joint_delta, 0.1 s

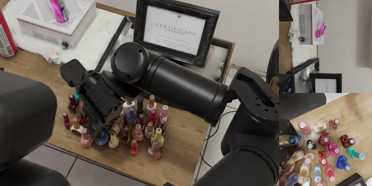R joints -73 -29 84 -107 -129 68 -58, 331 -4 67, 9 15 -99, 87 -50 0, 17. L joints 46 12 10 -143 14 16 -4, 382 240 144, 96 -13 -25, -13 -99 0, 108. Camera -41 -225 871, 54 17 -83, 32 -95 2

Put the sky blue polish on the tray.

R491499500498483500492486
